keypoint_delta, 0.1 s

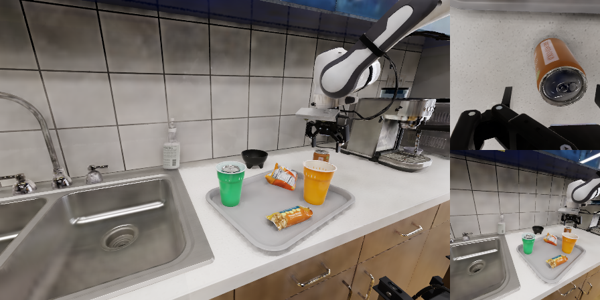R 389 215 694, 16 98 9, -60 3 80, 87. Camera 332, 0 30 95, 100 0 0

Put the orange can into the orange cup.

R498528509494503508499498501
